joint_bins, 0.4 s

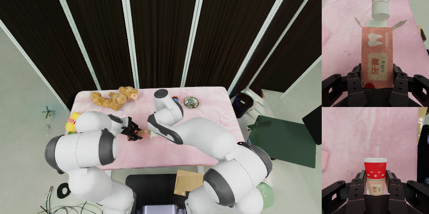R joints 20 -10 12 -136 -5 123 76, 396 -24 243, 0 -12 -99, -100 -6 1, 31. L joints -18 -2 23 -153 -65 127 99, 386 148 132, 5 -73 -68, -100 -7 1, 43. Camera -116 16 1197, 57 0 -82, 3 -100 2

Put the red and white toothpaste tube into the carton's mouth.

128 129 128 128 128 129 129 0 128 128 128 128 128 128 128 10
